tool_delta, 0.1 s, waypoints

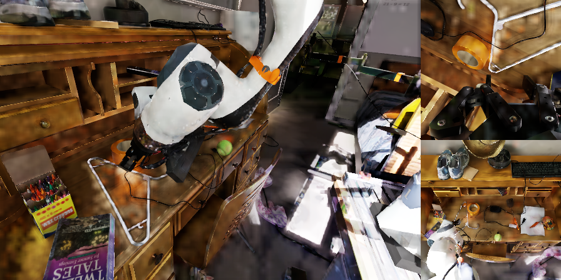R -183 305 454, -51 68 52, -33 41 -85, 51. Camera 445, 3 48 88, 100 -7 0

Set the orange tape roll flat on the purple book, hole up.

R485474553488516516499
